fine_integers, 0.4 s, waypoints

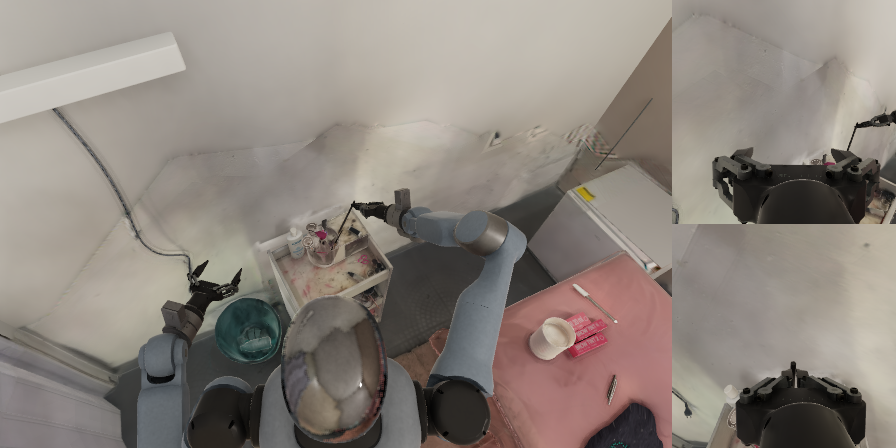R 719 -65 287, 59 65 -48, 53 -76 -38, 6. L 418 317 427, 92 -28 -27, -28 -96 3, 103. Camera -101 -11 1398, 55 1 -83, -2 -100 -2
71942,-6457,28687,-22337,-4373,-10837,618,41786,31668,42698,23413,-3127,17676,10320

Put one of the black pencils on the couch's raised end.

71107,-7758,33593,-22343,-4390,-10789,0,41786,31667,42698,23413,-3127,17676,10320
